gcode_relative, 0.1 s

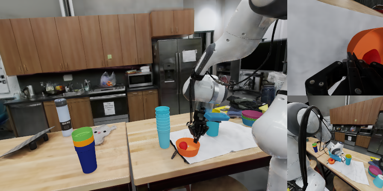R 384 40 50, -5 26 -96, -16 95 26, 3. Camera -215 454 491, 94 -24 -24, -27 -96 -9

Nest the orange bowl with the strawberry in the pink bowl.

G91 G1 X0.9 Y-6.6 Z15.7 A0.0 B0.0 C0.0 S0.2
